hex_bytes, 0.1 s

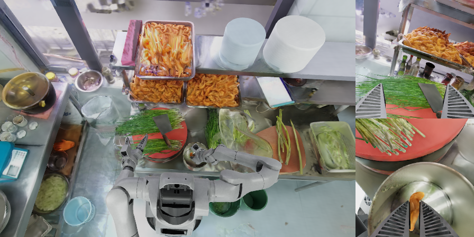R 143 1506 474, -25 93 29, 73 -1 68, 18. L -227 1231 509, 6 38 92, 95 -30 6, 119. Camera 1602, 2 89 46, 100 -2 0

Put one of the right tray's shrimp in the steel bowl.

7DE7FE84C800800800DA8800800800800800800028
